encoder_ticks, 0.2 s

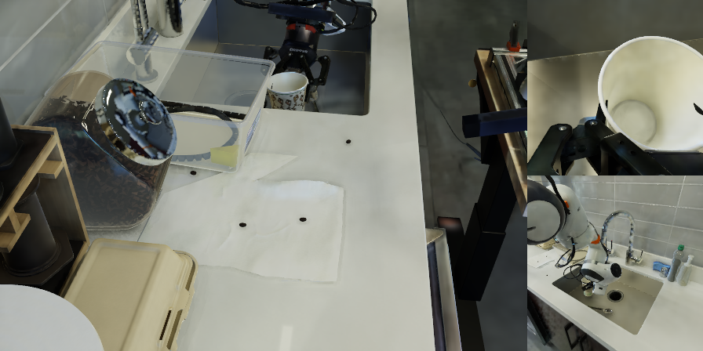R joints -25 34 21 -122 61 142 41, 566 83 103, 15 69 -71, 98 -22 0, 77. Camera 492 1124 767, 9 -76 -64, -99 -11 -1
1762,2433,2291,660,2741,3665,2513,77

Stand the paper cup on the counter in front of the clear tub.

1762,2438,2289,665,2738,3663,2512,76
